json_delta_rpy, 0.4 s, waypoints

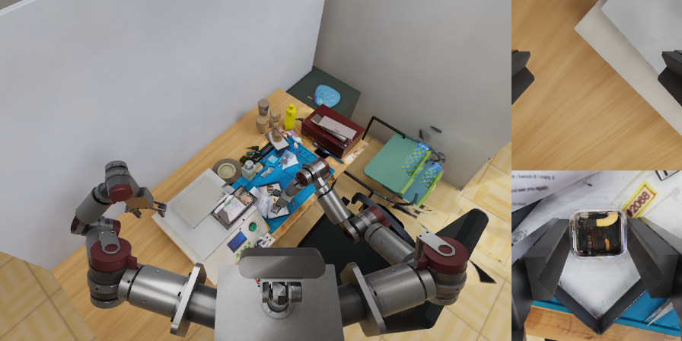R 413 -40 25, 13 22 -97, 86 -51 0, 39. L 314 468 156, -2 0 -100, 3 -100 0, 82. Camera -146 44 1263, 52 1 -86, 0 -100 -1

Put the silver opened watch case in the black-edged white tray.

{"right": {"position": {"x": 0.1, "y": -0.2, "z": -1.6}, "grip": 0.64}, "left": {"position": {"x": 0.1, "y": -0.2, "z": 0.0}}}
